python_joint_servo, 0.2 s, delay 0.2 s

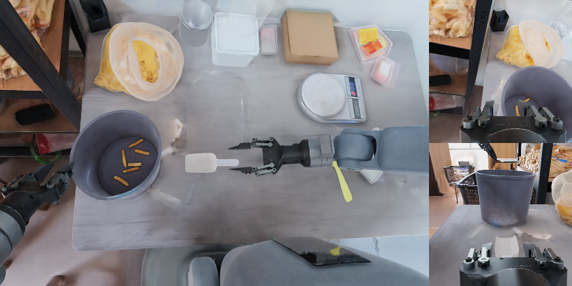R joints -151 -42 67 108 57 30 -12, 305 21 76, 0 93 -37, 100 0 0, 51. L joints 161 -49 -117 -136 -98 38 7, 271 399 204, 62 -19 -76, 1 -97 25, 41. Camera 153 204 854, 24 -17 -96, -4 -99 16
right.servo_j([-2.627, -0.730, 1.172, 1.888, 1.000, 0.517, -0.210])
right.gripper.move(0.051)
left.servo_j([2.812, -0.863, -2.041, -2.381, -1.706, 0.664, 0.126])
left.gripper.move(0.041)

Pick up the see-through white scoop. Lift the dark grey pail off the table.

right.servo_j([-2.614, -0.685, 1.198, 1.914, 0.999, 0.483, -0.244])
left.servo_j([2.818, -0.889, -2.087, -2.385, -1.725, 0.695, 0.147])
